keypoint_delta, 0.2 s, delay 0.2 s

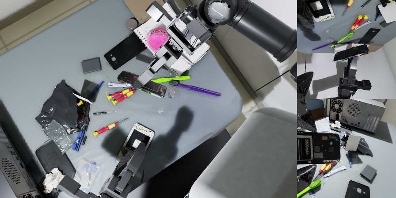R -32 926 222, -65 59 -48, 27 77 58, 74. L -29 886 32, 41 38 83, 38 -90 23, 92. Camera 1040, 0 98 18, 100 0 0

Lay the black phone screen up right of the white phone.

R530498474463472551474461469 L514528535453438514543458522
